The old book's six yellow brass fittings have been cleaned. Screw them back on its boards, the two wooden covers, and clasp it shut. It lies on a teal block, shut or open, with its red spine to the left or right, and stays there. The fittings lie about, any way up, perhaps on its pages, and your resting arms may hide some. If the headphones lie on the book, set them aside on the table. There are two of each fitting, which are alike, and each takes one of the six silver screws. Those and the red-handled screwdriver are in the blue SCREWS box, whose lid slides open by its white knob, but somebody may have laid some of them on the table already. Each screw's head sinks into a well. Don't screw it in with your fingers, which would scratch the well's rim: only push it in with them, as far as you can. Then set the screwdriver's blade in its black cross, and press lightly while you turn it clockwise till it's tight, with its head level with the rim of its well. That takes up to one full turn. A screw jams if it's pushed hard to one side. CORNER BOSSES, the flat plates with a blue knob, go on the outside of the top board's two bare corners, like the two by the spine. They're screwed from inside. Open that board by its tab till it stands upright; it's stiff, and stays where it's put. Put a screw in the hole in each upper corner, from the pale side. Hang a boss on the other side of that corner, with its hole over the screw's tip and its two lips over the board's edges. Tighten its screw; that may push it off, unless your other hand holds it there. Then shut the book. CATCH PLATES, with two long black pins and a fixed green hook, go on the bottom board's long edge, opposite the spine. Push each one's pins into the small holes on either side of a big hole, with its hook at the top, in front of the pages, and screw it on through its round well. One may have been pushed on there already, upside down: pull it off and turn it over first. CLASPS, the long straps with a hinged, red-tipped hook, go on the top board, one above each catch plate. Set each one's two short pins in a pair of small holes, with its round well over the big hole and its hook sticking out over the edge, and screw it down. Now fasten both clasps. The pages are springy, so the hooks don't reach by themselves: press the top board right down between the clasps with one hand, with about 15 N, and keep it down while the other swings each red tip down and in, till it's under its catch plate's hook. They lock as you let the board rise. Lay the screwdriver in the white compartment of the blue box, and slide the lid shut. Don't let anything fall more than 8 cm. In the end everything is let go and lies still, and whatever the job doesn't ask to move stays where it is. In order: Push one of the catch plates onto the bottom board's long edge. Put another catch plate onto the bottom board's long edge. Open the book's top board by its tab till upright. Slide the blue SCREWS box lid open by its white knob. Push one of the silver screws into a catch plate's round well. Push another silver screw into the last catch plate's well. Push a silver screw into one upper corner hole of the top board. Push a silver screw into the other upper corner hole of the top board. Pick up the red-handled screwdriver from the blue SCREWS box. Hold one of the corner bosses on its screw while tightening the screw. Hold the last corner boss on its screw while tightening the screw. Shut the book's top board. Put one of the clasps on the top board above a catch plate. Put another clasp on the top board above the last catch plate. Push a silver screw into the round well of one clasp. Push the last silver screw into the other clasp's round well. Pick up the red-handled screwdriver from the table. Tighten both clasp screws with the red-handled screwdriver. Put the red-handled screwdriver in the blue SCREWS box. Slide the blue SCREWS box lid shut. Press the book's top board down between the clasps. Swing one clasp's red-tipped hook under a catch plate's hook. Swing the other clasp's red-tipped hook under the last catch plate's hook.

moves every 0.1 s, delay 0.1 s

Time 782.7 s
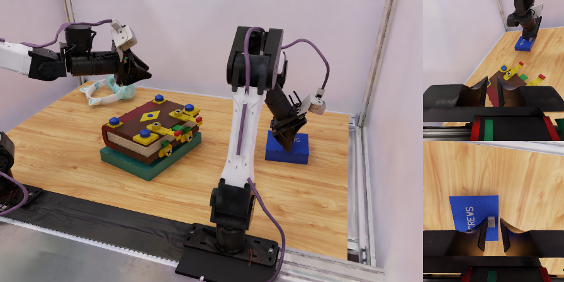C531 R558643478556582486480497402032 L460588488587512547536548420011

R501459510504498498500 L495521498480486505500
R500457507504498498500 L495521499478485506500
R493458509507490497500 L497517497476483505500
R486461512510482496500 L498515497475482505500
R479467511512475496468 L496518497475481505500
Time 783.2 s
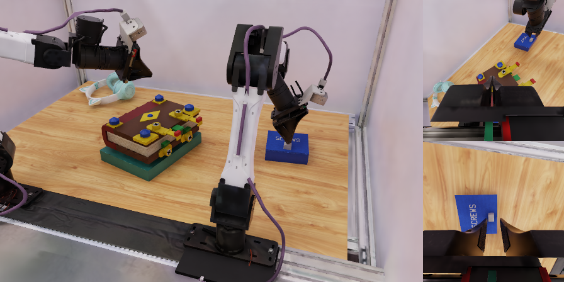C531 R557635477554583487483496402032 L462589487578527556550528418000

R476471515514471495468 L495521497474481506500
R476472522515469495480 L492522500474480506500
R478472526516468494500 L490521503474479506500
R480470527517468494500 L491521502474480506500
R480469527517468494500 L491521501474480506500
